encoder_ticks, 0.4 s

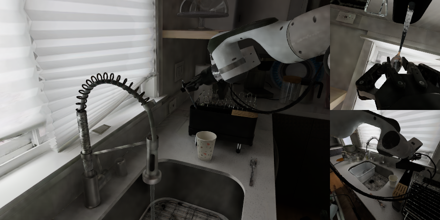R joints -19 13 -16 -102 78 153 -104, 671 -408 286, 86 -11 -50, -2 97 -24, 32. Camera 321 529 557, 41 -84 -36, -90 -44 0
1827,2196,1870,889,2933,3791,868,32

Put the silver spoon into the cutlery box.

1805,2175,1870,788,3078,3789,683,0
